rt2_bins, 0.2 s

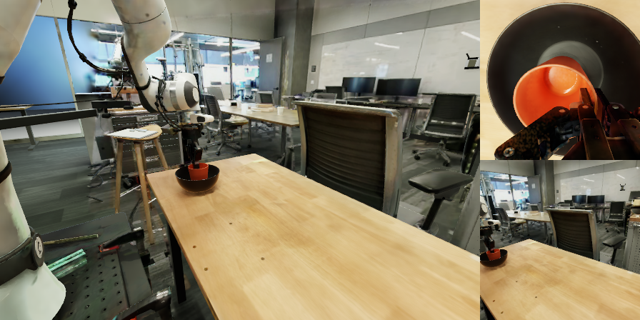R 463 374 76, 0 -15 -99, -1 99 -15, 6. Camera 186 -418 395, 49 80 -33, 85 -52 0

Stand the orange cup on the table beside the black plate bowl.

0 128 127 145 128 128 128 254
